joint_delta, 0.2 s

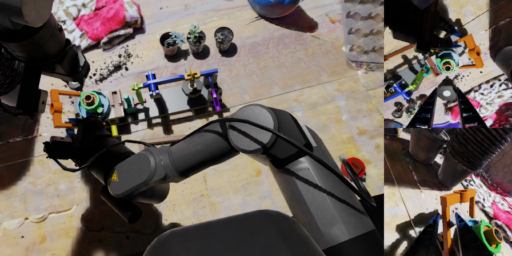R joints -92 -13 100 -88 -3 54 -20, 448 231 95, 69 58 -43, 71 -46 53, 27. L joints -112 48 -91 -53 115 90 -93, 499 176 224, -1 -1 -100, 44 90 -1, 31. Camera 144 -7 841, 30 -6 -95, -21 -98 0

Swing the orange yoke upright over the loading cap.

R515506487520504489481497 L500500500500500500500469
